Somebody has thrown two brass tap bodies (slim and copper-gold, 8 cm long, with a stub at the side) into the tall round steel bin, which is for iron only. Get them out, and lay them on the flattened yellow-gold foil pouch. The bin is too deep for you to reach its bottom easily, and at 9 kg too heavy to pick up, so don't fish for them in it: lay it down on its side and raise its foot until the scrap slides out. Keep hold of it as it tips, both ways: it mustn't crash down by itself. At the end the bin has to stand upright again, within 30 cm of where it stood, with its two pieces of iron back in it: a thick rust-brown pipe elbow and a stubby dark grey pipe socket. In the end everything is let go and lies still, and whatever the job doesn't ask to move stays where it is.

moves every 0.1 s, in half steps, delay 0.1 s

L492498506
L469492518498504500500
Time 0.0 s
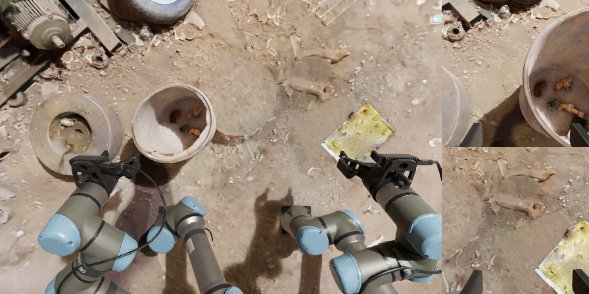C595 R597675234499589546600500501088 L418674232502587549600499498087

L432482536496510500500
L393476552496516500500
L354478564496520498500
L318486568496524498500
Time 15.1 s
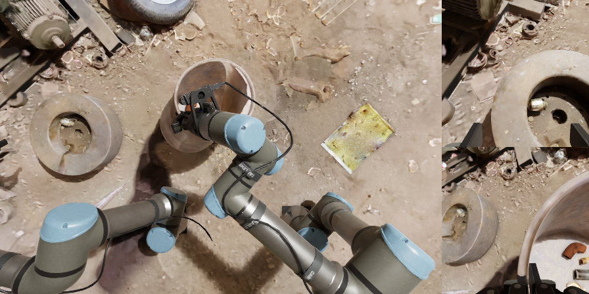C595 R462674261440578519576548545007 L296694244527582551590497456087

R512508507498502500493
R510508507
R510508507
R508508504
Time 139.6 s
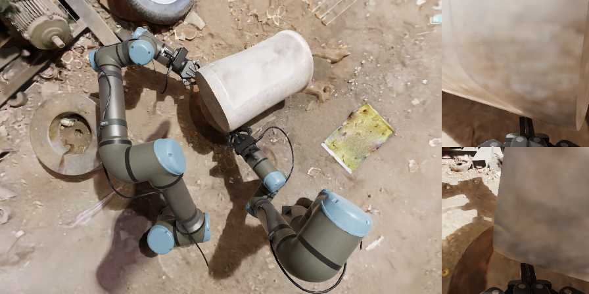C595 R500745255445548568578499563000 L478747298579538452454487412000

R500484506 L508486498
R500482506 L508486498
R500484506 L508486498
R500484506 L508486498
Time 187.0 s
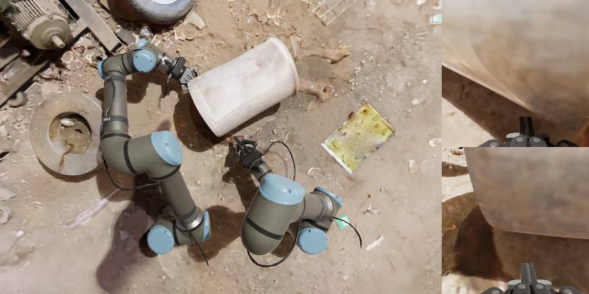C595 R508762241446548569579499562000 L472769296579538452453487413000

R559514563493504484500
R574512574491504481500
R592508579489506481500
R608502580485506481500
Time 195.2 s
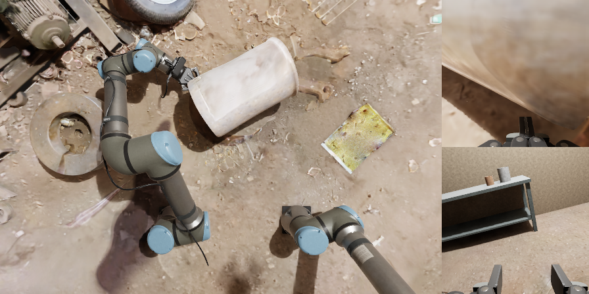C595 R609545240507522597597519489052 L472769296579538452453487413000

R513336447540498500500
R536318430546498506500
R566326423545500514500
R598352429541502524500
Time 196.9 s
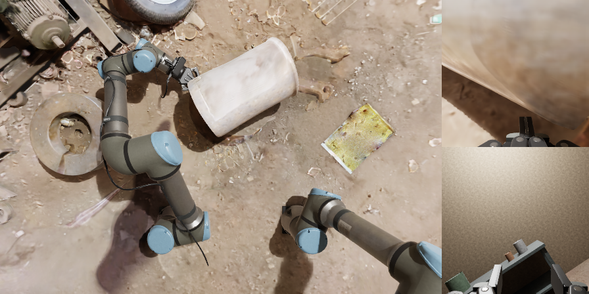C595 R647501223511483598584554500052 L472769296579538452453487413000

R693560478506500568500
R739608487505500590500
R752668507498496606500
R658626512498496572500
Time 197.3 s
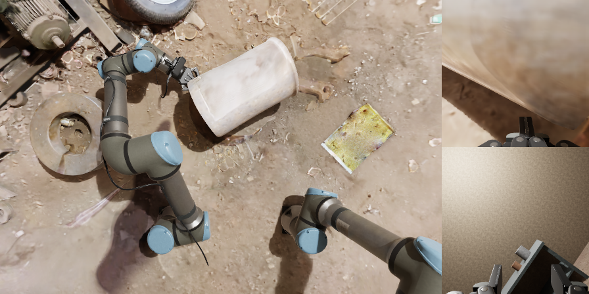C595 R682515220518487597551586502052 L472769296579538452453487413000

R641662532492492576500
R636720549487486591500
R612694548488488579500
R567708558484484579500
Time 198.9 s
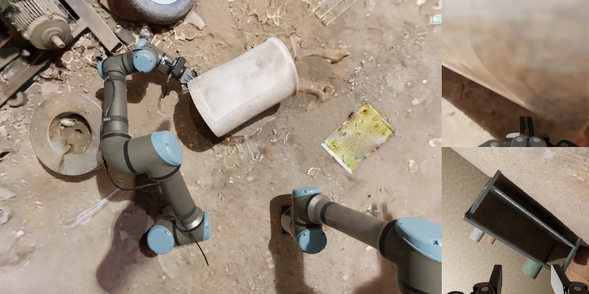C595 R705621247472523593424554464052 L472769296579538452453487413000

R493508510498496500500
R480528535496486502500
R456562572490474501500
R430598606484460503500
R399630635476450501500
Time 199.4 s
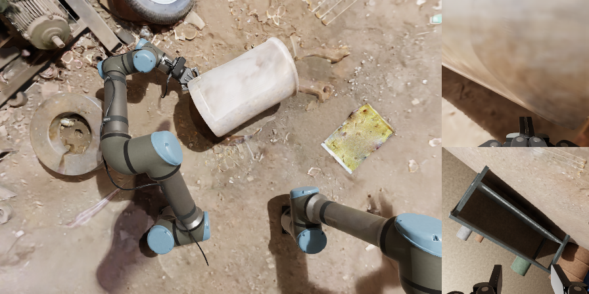C595 R699627256462527589428552454052 L472769296579538452453487413000

R370658655470442498500
R339684668466436494500
R313706670464432490500
R374638609476454493500
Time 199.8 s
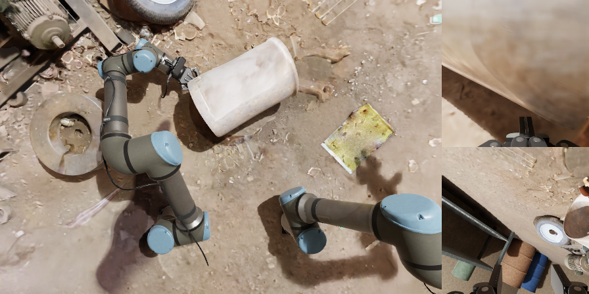C595 R674656284435543562453542422052 L472769296579538452453487413000

R358646603476454491500
R324670609473450485500
R341652596475456487500
R338652579477458481500
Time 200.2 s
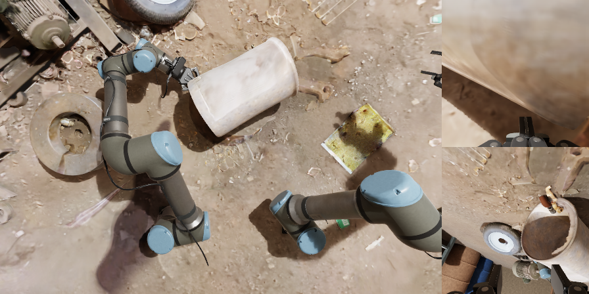C595 R644686305423556530484530406052 L472769296579538452453487413000

R312670578477454477500
R330650569481460479500
R337642551483464479500
R323652545485462473500
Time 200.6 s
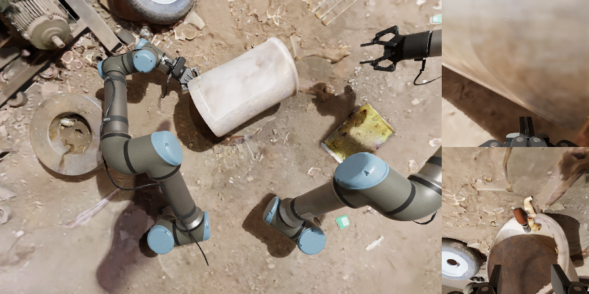C595 R615712317427568504512518402052 L472769296579538452453487413000

R340632538487466477500
R357618524491472478500
R359614517493472480500
R325638517491468474500
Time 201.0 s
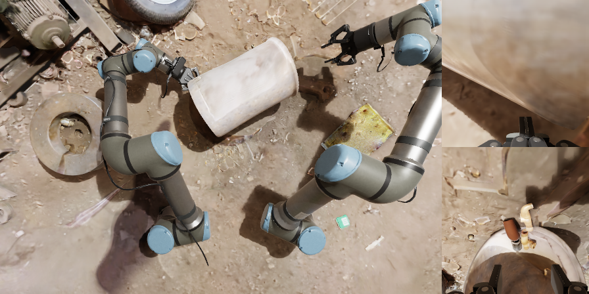C595 R581738324442579482537506407052 L472769296579538452453487413000

R370604505495476480500
R418566502497486488500
R464532500498494496500
R492512500
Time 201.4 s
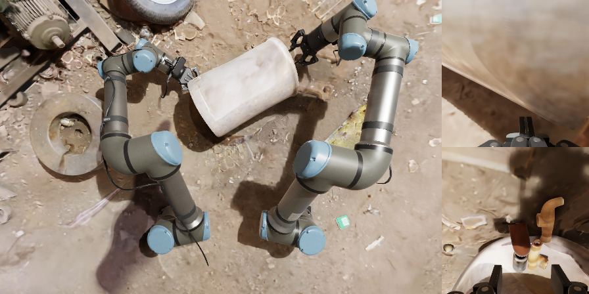C595 R564752325452584474548500412052 L472769296579538452453487413000

hold
hold
hold
hold
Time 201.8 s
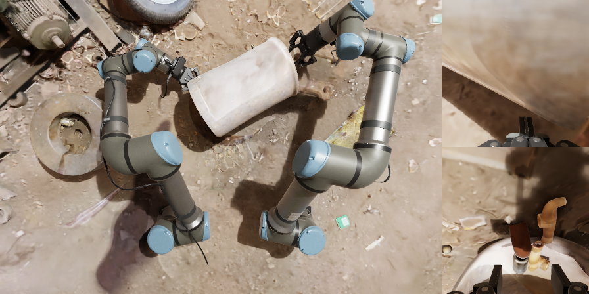C595 R564752325452584474547500412052 L472769296579538452453487413000

R482536497498500504500
R449600483493500512500
R433628474491500516500
R453584479493500512500
R484528493
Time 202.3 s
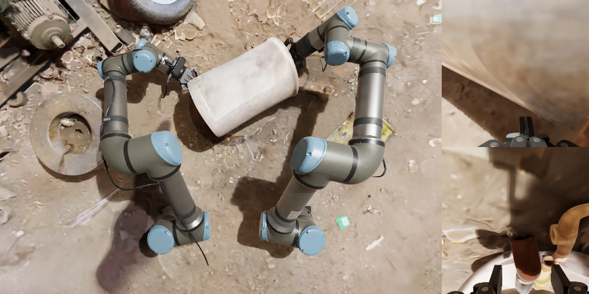C595 R556767322446579471547500412052 L472769296579538452453487413000

R498504500
hold
hold
hold
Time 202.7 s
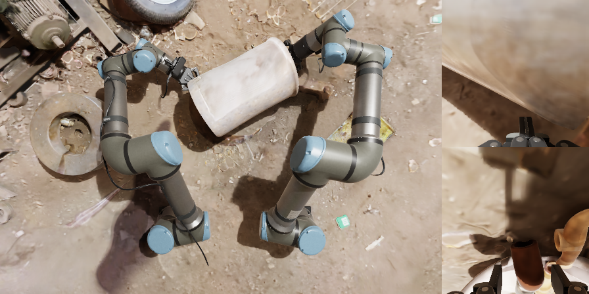C595 R555769321445579471547500412052 L472769296579538452453487413000

R498502500
R496504498
R496504498
R496506498
R496504498
R498504498500500500460
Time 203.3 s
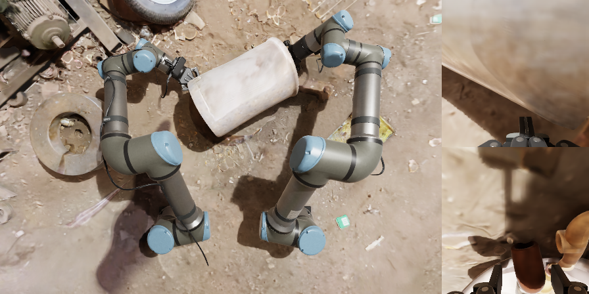C595 R554770321446579471547500412052 L472769296579538452453487413000

R498502498500500500460
R500498500500500500460
R500498500500500500466
R500498500500500500469
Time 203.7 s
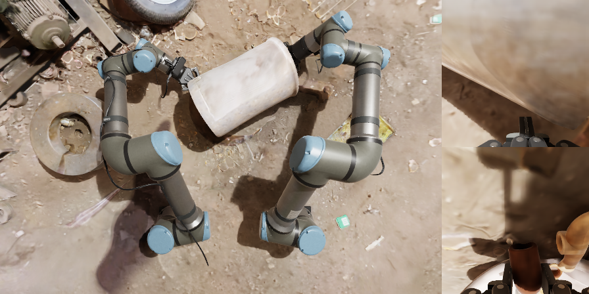C595 R554770321445579471547500412031 L472769296579538452453487413000

R500500500500500500469
R500500500500500500469
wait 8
R517468511
R549408529
R562382533
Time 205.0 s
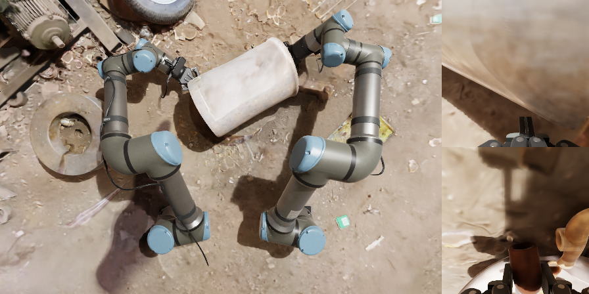C595 R557764323445578471547500412031 L472769296579538452453487413000

R543426520
R514480503
R504504498
R504502498
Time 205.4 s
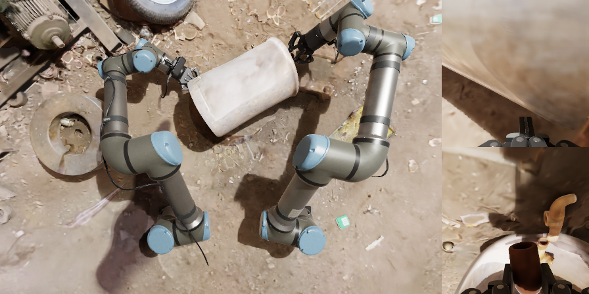C595 R562754325445579471547500412031 L472769296579538452453487413000

hold
hold
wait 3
R477502487498498506490
R421508450489498521490
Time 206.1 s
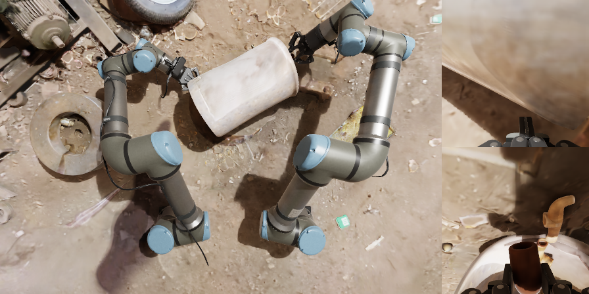C595 R562755325445578471547500412031 L472769296579538452453487413000

R355508404480496539490
R320500376473498549490
R332494381476502545490
R384492416482504531490
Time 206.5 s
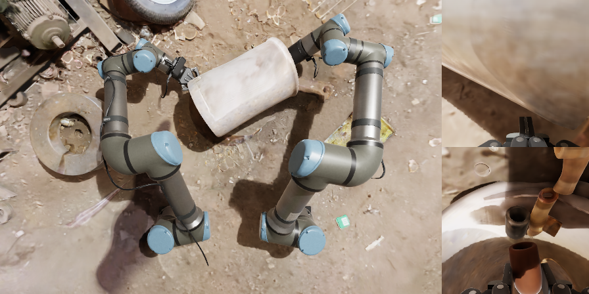C595 R534756306427556460548500412031 L472769296579538452453487413000

R444494459493502514490
R485494489
R496496500
hold
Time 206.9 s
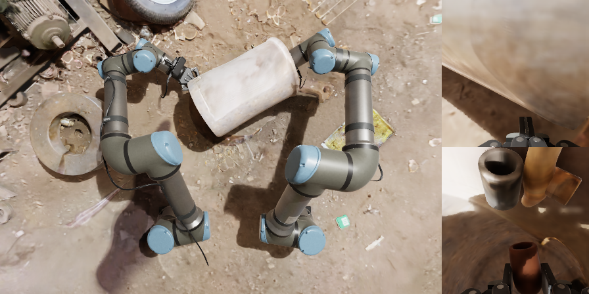C595 R528755300424550459547500412031 L472769296579538452453487413000

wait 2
R494520500
R486562495
R482580491
R488558491
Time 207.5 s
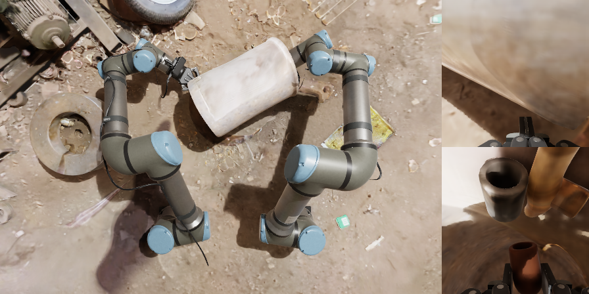C595 R526761300424551459548500412031 L472769296579538452453487413000

R496520496
R500504498
R500504498
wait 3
R500502500498500502519
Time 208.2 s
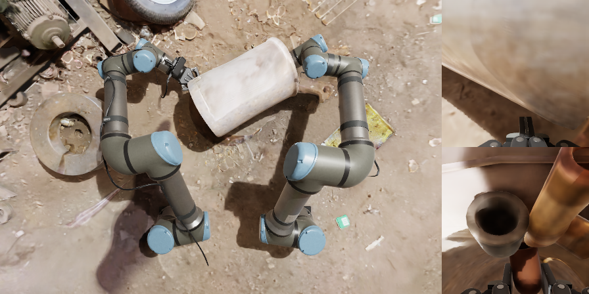C595 R525766299424550459548500412031 L472769296579538452453487413000

R500500500498500502519
R500500502500500500519
R500500500502500500512
hold
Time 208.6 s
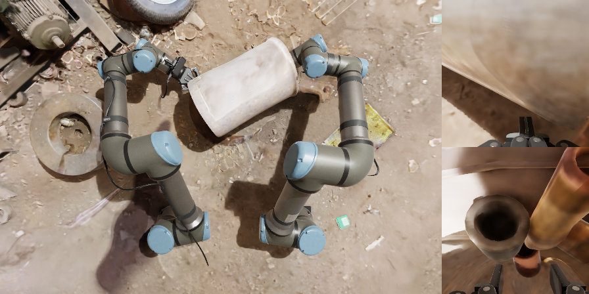C595 R525766299424550459547500412050 L472769296579538452453487413000

hold
hold
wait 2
R541492522507500488500
R633472565520498465500
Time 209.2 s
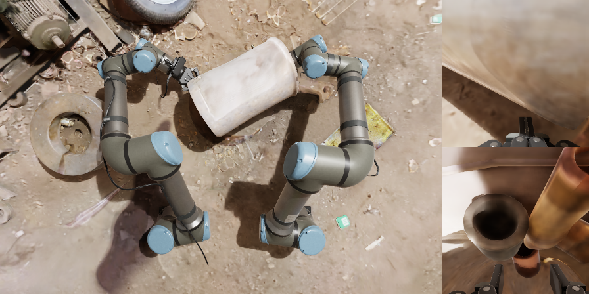C595 R525766299424550459548500412050 L472769296579538452453487413000

R723448604531500444500
R715446596527502445500
R619468550514502471500
R533492512502500492500
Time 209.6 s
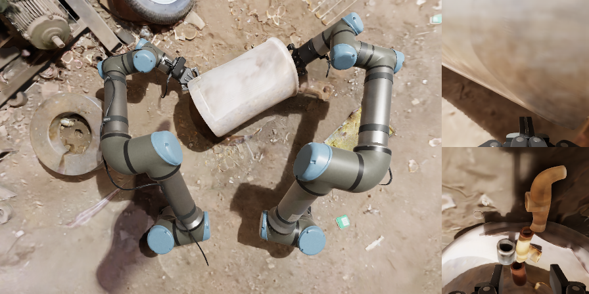C595 R558758315442575469547500412050 L472769296579538452453487413000

hold
R498504500
R498504500
R498504500
R500504498
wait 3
R500502500500500500486
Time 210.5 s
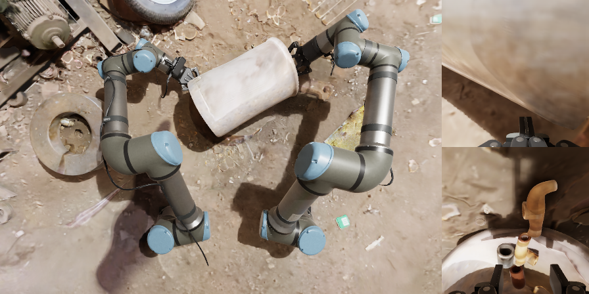C595 R560757315443576469548500412050 L472769296579538452453487413000

R500502500500500500486
R500500500500500500487
hold
hold
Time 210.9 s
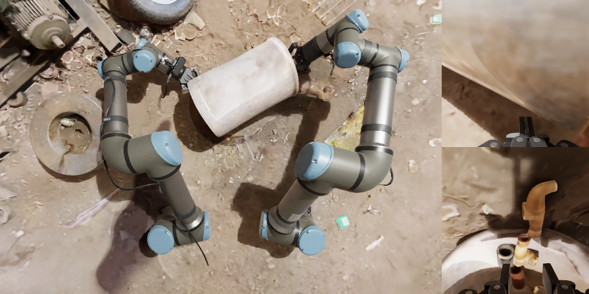C595 R560757315443576469548500412036 L472769296579538452453487413000

hold
R494508498502502498500
R480530493502506492500
R461554484505510488500
R449564477507512486500
R451560471509512488500
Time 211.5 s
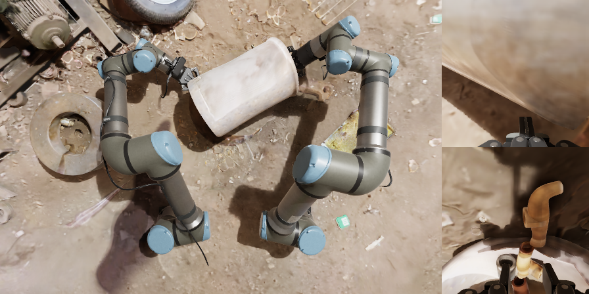C595 R554766313446580474543499410036 L472769296579538452453487413000

R465540478507508490500
R483516489502504494500
R496500500
R500496500
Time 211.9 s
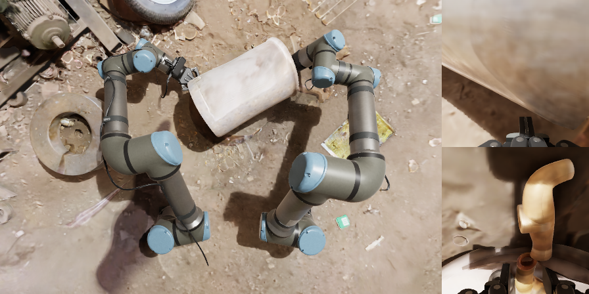C595 R550772310449583477539499408036 L472769296579538452453487413000

hold
hold
R500496502
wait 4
R498502500
hold
R498504498
R498506498
R496508498
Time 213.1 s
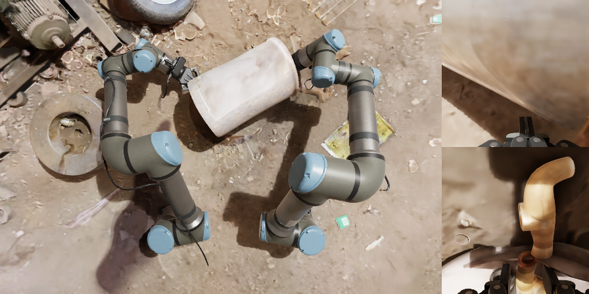C595 R550772310449583478539500408036 L472769296579538452453487413000

R496504500500500500464
R498504498500500500464
R500504498500500500466
R500504498500500500481
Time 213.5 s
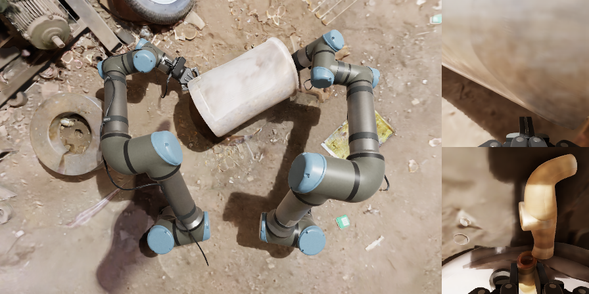C595 R549772310449583478539500408019 L472769296579538452453487413000

R500504498500500502481
R500502498500500502481
hold
hold
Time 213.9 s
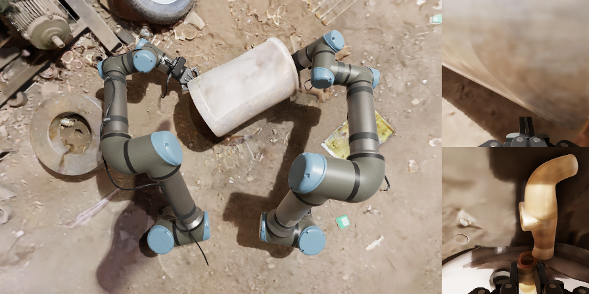C595 R549772310448583478540500408019 L472769296579538452453487413000

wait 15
R516470507
R547408521
R561378527
R541416518
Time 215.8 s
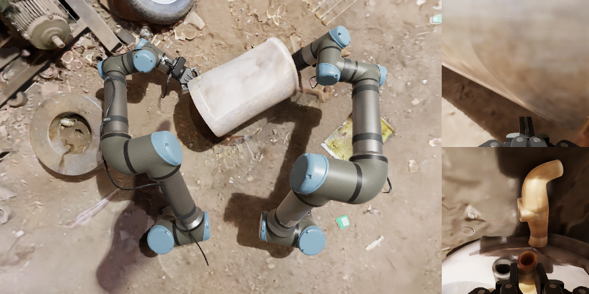C595 R555759313448583478539500408019 L472769296579538452453487413000

R512474505
hold
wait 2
R524500495
R585502478500502496490
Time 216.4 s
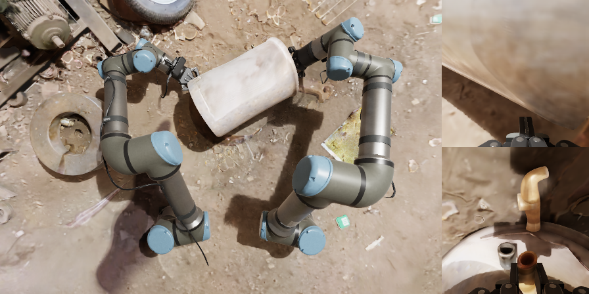C595 R557756313448583478540500408019 L472769296579538452453487413000

R669506447
R739508407502504494490
R778508365502504496490
R686504400
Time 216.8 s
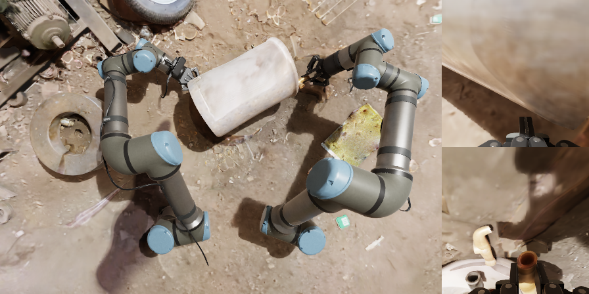C595 R588757302450584479538500408019 L472769296579538452453487413000

R683504374
R691506334498502500490
R666504353
R634504347
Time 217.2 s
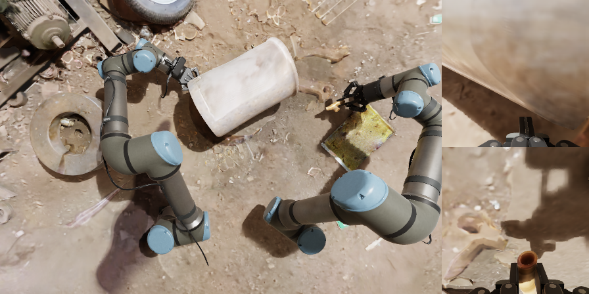C595 R629758271450585480536499407019 L472769296579538452453487413000

R621504330500500502490
R640504281500502504490
R589502328500500506490
R548500390
